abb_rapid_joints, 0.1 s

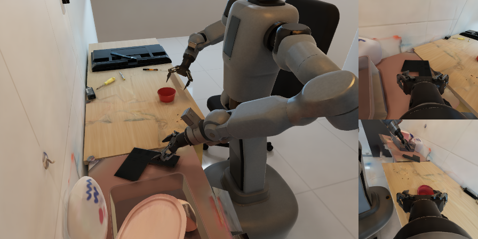R joints -132 47 72 121 17 11 -42, 255 -318 86, 58 54 -61, 80 -53 28, 103. L joints 152 16 -82 -121 -80 3 -16, 451 162 80, 62 -46 -63, -57 -82 4, 103. Camera 562 909 754, -21 -79 -57, -97 26 0
T_ROB_R: MoveAbsJ [-131.7,47.1,72.3,120.9,16.8,10.5,-41.7], vmax, fine, tool0;
T_ROB_R: g_MoveTo 103.2;
T_ROB_L: MoveAbsJ [151.8,16.3,-81.8,-121.1,-80.3,3.0,-16.0], vmax, fine, tool0;
T_ROB_L: g_MoveTo 103.2;

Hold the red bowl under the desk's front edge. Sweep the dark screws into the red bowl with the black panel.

T_ROB_L: MoveAbsJ [153.9,21.9,-79.6,-120.8,-82.3,0.6,-21.6], vmax, fine, tool0;
